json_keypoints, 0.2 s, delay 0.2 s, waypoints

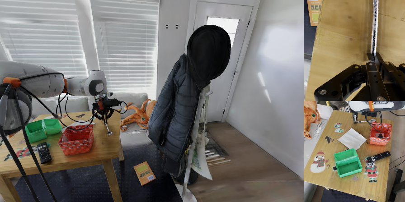R 717 -102 13, -2 -1 -100, -50 86 0, 8. Camera 15 -434 478, 92 2 -39, 3 -100 1
{"arm": {"points": [719.3, -100.9, 133.1, 723.7, -114.4, 13.1, 709.8, -90.5, 13.1]}}

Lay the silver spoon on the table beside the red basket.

{"arm": {"points": [724.3, -100.7, 129.5, 730.5, -110.4, 9.6, 718.6, -91.1, 9.5]}}
